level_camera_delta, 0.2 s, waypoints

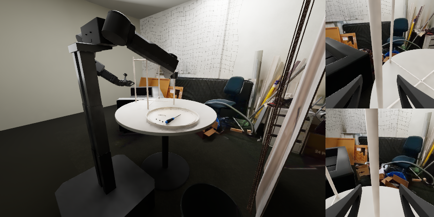R 124 75 1358, 37 4 93, 93 0 -37, 59. L -353 169 1463, 70 8 71, 71 3 -70, 55. Camera 409, 0 31 95, 100 0 0

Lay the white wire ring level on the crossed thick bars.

R491502491499497501501 L494499493499500500501
